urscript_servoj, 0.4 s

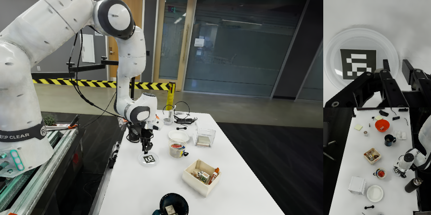R joints 25 48 1 -127 -11 175 18, 436 225 23, 0 0 -100, -32 95 0, 26. Camera 348 -519 615, 19 90 -38, 98 -16 10
servoj([0.4289, 0.8388, 0.0128, -2.2178, -0.1892, 3.0562, 0.3088])
rq_move(180)

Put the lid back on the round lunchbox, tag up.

servoj([0.4330, 0.8622, 0.0108, -2.1958, -0.1883, 3.0607, 0.3099])
rq_move(179)
